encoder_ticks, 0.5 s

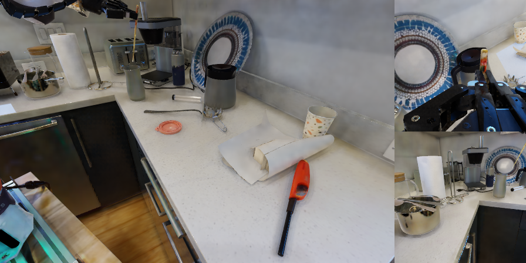R joints 1 -8 25 -118 -74 112 -59, 611 67 374, 62 -72 -31, -78 -56 -27, 6. Camera 67 -597 405, 68 48 -55, 57 -82 0
2060,1951,2327,710,1201,3319,1382,6

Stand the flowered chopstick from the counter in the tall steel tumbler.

2081,2048,2357,785,1069,3337,1285,0
